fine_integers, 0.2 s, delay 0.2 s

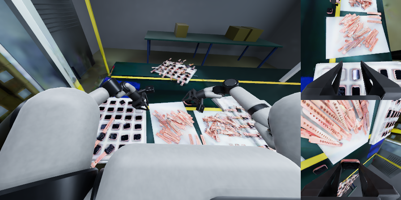R 516 -196 105, 21 61 -77, 1 78 62, 43. L 437 65 134, 0 -62 -79, -100 -4 3, 49. Base. Camera 60 56 567, 70 -2 -71, 1 -100 4
51569,-19645,10485,1147,27759,9644,4283,43711,6472,13378,18750,-17838,6158,4939,0,0,0

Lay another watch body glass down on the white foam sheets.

51605,-20652,9220,862,28293,8444,3222,43576,7374,13182,19451,-18286,5508,4984,-2,2,0
